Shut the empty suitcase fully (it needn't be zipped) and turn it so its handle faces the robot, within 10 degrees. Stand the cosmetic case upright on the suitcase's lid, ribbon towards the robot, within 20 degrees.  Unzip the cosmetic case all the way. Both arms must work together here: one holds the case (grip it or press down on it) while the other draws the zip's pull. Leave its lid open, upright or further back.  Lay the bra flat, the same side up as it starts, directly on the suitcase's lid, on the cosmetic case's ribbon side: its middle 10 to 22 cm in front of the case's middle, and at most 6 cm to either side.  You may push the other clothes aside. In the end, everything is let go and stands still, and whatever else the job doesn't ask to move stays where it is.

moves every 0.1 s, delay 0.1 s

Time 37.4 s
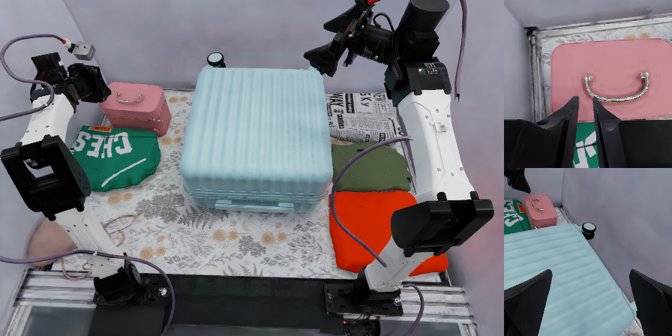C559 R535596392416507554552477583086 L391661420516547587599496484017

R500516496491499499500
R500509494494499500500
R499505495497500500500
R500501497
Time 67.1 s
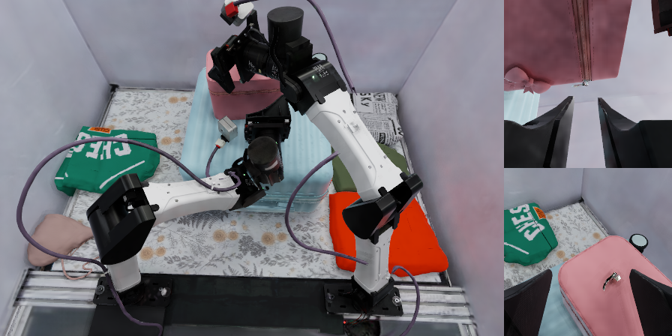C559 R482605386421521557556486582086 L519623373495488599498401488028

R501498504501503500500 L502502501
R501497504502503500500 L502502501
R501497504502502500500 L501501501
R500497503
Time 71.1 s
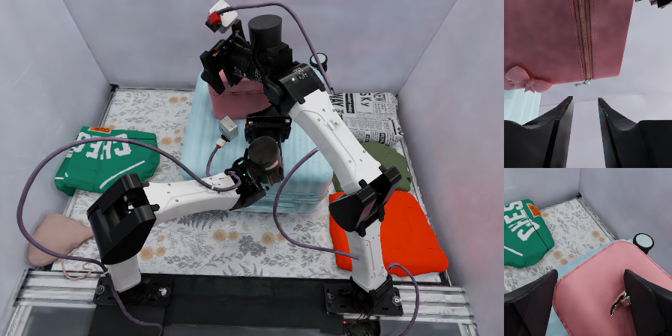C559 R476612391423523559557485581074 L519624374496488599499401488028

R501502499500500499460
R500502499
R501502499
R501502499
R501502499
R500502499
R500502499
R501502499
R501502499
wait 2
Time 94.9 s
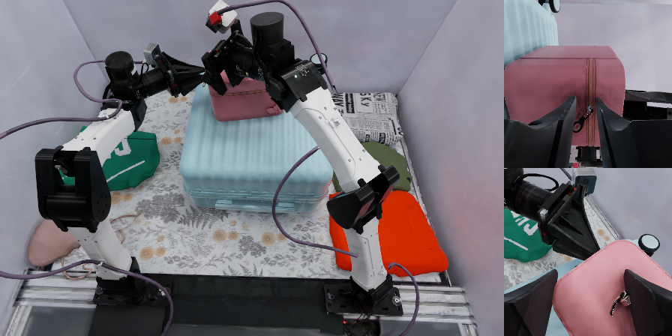C559 R476613389420525554552485584074 L472625401583500556497400504024

R496508501
R496508501
R496508501 L500498498
R496508501 L500498497
R496508501 L501498496
R496508501 L501497494
R496508501 L502496494
R496508501 L502495495
R496508501 L503492495
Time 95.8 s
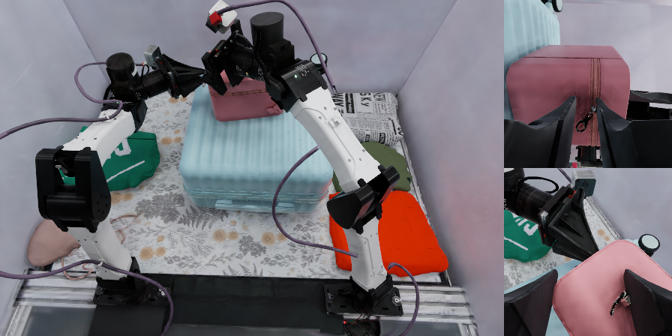C559 R476613389420525554552485584073 L472627401583500556497400506024

R496508501 L504492495
R496508501 L504492496
R496508501 L504492495
R496508501 L504492495
R497508501 L504492495
R496508502 L504492495
R496508501 L504493496
R496508501 L503494496
R496508501 L502497498
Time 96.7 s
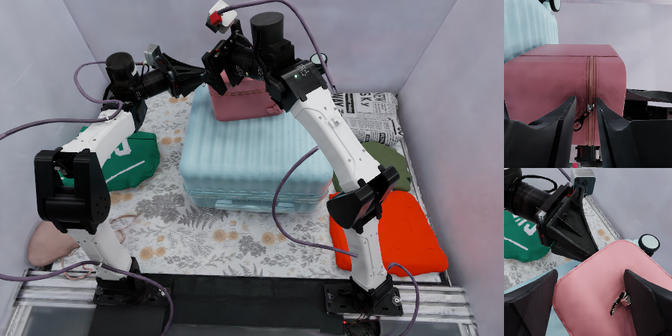C559 R476613389420525554552485584073 L472625400583500556497400505024

R497508501
R497508501
R497508501
R496508501 L499500498
R496508501 L497499496
R496508501 L498499496
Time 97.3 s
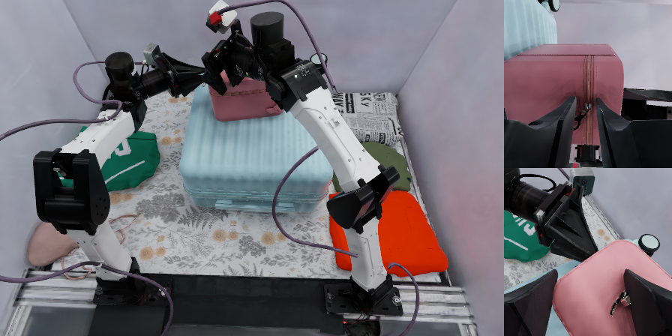C559 R476613389420525554552485584073 L472625399582500557497400505024

R497508501 L498498497
R497508502 L499499499
R497508502 L500500501
R497508501
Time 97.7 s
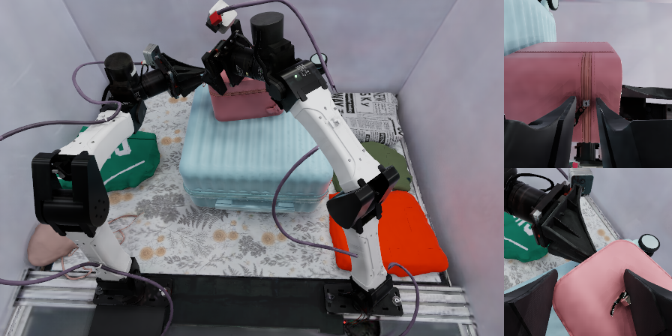C559 R476613389420525554552485584073 L472624398582500557497400504024

R496508501
R496508501 L500501501500500500476
R496508501 L500501501500500500476
R497508501 L500499501500500500484
R497508502 L500498501500500500486
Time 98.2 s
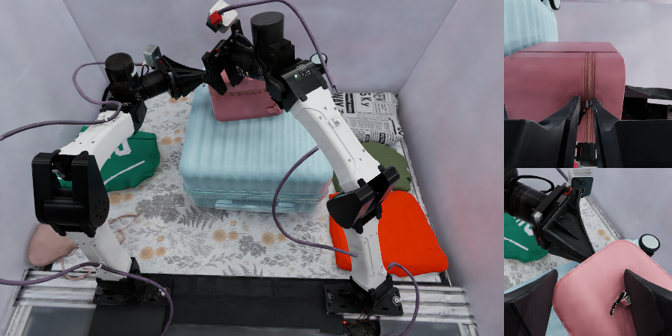C559 R476613389420525554552485584073 L473625398582500557497400505015

R497508502 L500498501500500500486
R497508502 L500498501500500500486
R497508502 L500498501
R497508502 L500498501
R497508502 L500498501
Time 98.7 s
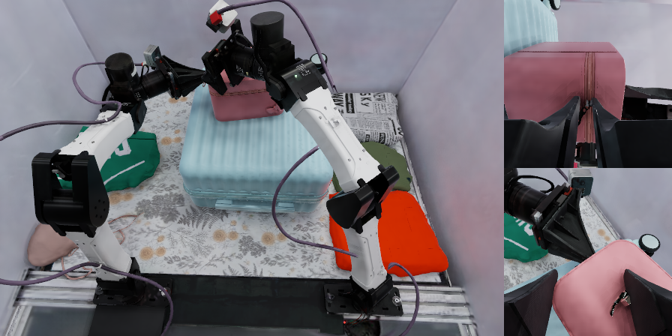C559 R476613390420525554552485584073 L473625398582501557497400505015

R497508502 L500498501
R497508502 L500498501
R497508502 L500498501
R498508502 L500498500
R498508502
R498508502 L500498500
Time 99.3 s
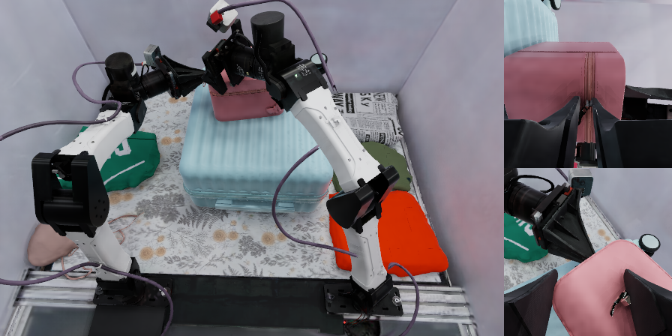C559 R476613390419525554552486584073 L473625399582501557497400506015

R498508502 L500498500
R498508502
R498508502
R498508502
R498508502
R498508502
R498508502
R498508502
R498508502
R498508502
R498508502
R498508502
R498509502
R498508502
R498509502
R498508502
R498509502
R498509502
R498508502 L496499506502499499490
R498508501 L493500511
R498508499497500499490 L490501518
R497508497497499499490 L486502524
R498508496497499499490 L483503530501498499490
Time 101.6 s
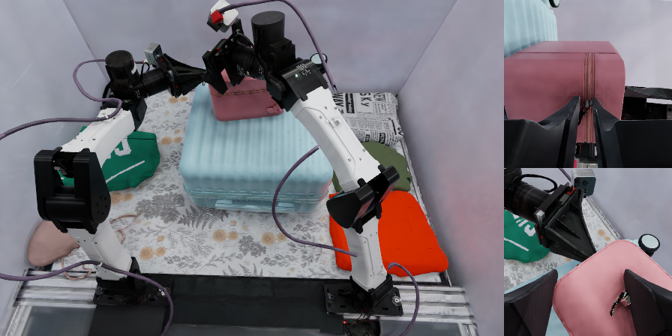C559 R476612390420525554552486584073 L473625400584500554497400505015

R497507494497498499490 L479504535500496499490
R496507493497498499490 L479505535500496500490
R495507491497497499490 L478505534499495500490
R492507489496496499490 L481505533498494500490
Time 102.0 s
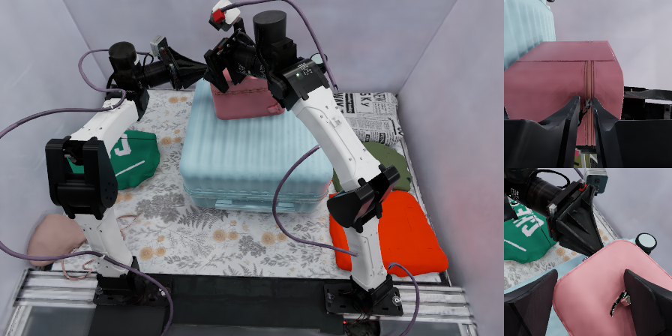C559 R477612391420525555553486584073 L474625405589498546497400503015

R490507486496495500490 L483506532497494499490
R488507484496494500490 L487507531497494499490
R486507482496493500490 L490507531496494499490
R484507481496492500490 L495507530496494500490
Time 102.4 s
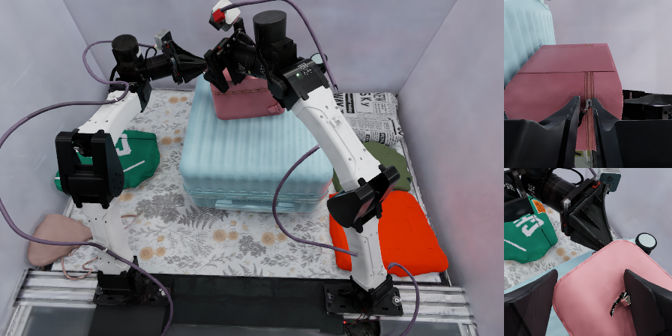C559 R477612391420525555553486583073 L475625409592498539497400502015

R482507478496491500490 L499507529495494500490
R479508475495489500490 L503508527495495500490
R477508472495487500490 L504509525495495500490
R476509470495486500490 L503509523495493500490
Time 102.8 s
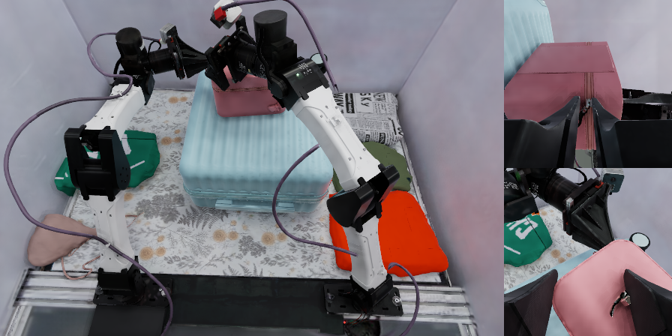C559 R479612393422524559557485581073 L476624411594497533497400501015

R475509468494485500490 L505509521494493500490
R474509467494485500490 L506510520494492500490
R472509466494484500490 L508510520494492500490
R472509465494484500490 L508510519494492500490
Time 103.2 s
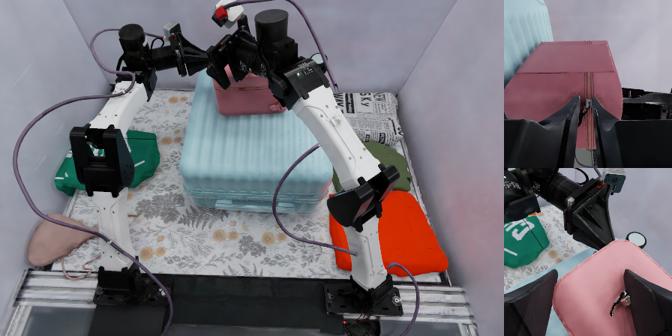C559 R479612394423523560558485580073 L478624412595497530497400501015

R471509465494484500490 L509510520494491500490
R470509464494483500490 L511510521495491500490
R470509463494483500490 L511510521494491500490
R469509463494483500490 L510510520494490500490
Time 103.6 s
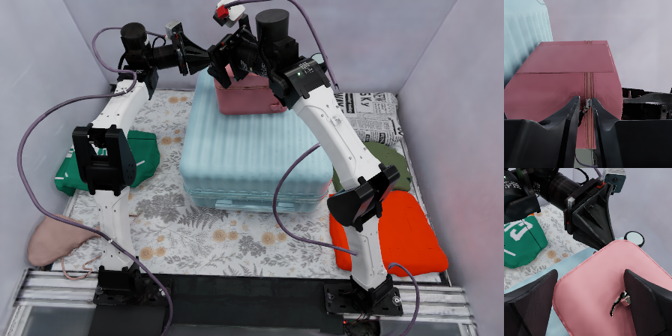C559 R480612395424523561559485579073 L479624413596497529497400501015

R468509462494482500490 L509510519494490500490
R467509461494482500490 L508510518494490500490
R467509461494482500490 L508510518495490500490
R467509461494482500490 L508510518495490500490
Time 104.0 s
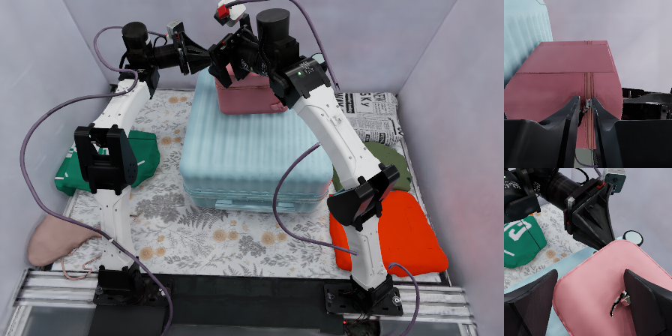C559 R481612395424523561559485579073 L479624414596498528497400502015

R467509460494482501490 L508510518495490500490
R467509460494482501490 L508510518495490500490
R467509461494482500490 L508510518495490500490
R475501469496486501490 L503504505497495500490
R481495477498489502490 L498499493500500500490
R481494477498489502490 L498499492
R486489484500492503490 L497499490
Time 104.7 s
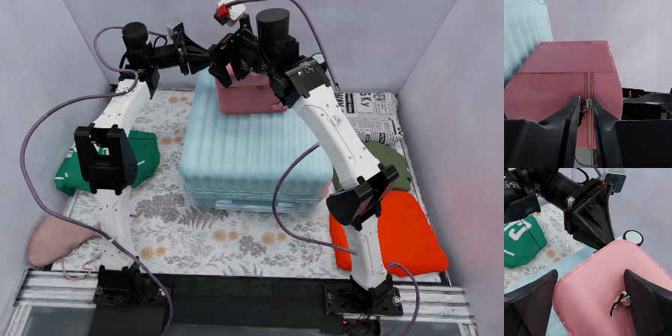C559 R480612395424524561559485579073 L479624414596497528497400502015

R491484488501494503490 L496498488
R495480492502496503490 L496498486
R496480493503497504490 L496497487
R495480490504496504490 L496496484
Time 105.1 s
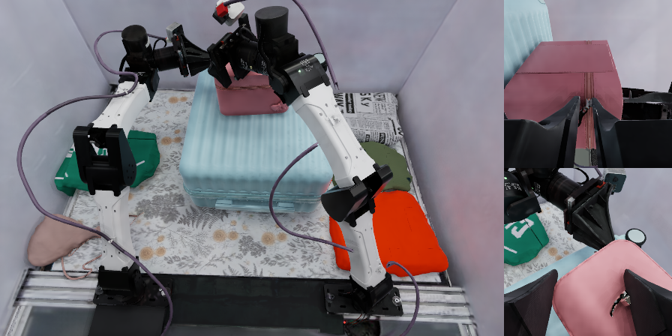C559 R480612395424526559558486580073 L479625413595497530496400503015

R495481487505495504490 L495496481
R495480487505495504490 L496496481
R495480486505495505490 L496496480
R495481485504495504490 L495496479501503502490
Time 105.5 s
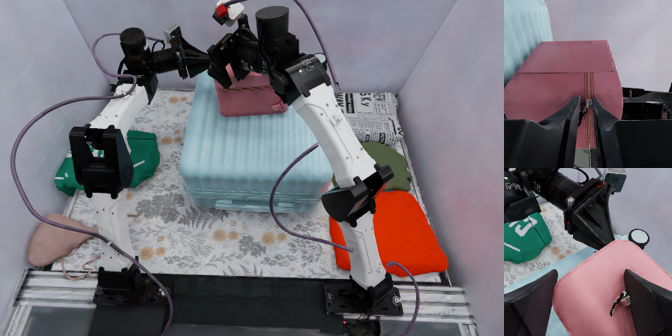C559 R480612394423526558556486582073 L478625412595497532496400503015

R495481484505494504490 L495496478501503502490
R494481482504494504490 L495496480501503502490
R494481481504493504490 L496496481501504502490
R494481481504493504490 L497497483501504501490
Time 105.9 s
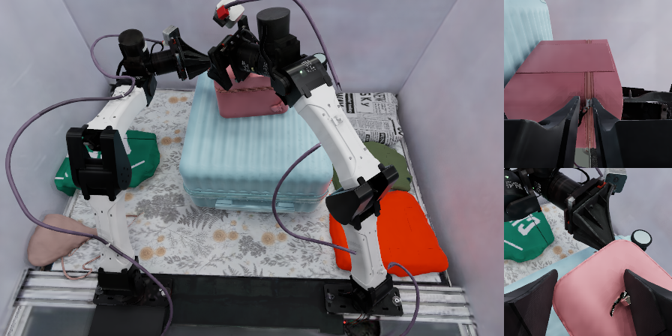C559 R480612392421526556555486583073 L477625410595497533496400503015

R494481482504494504490 L496496483501504501490
R494481482504494504490 L496496483501504501490
R494480482504494504490 L497496484501504502490
R494481483503495504490 L497497485501504502490
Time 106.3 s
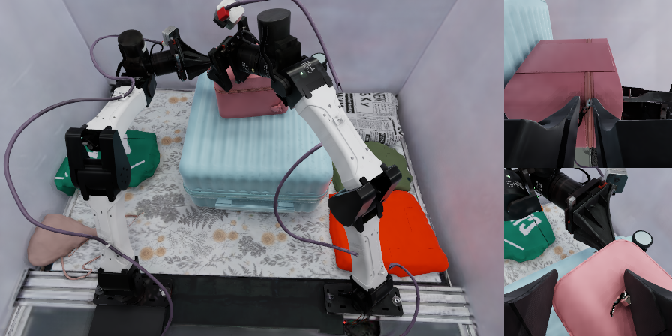C559 R480612392421525555553486583073 L477625410595497533496400503016

R495481486504496504490 L498497488501504501490
R495481488504497504490 L499497491501503501490
R496481491504498504490 L500497494
R497482495504499504490 L501497498
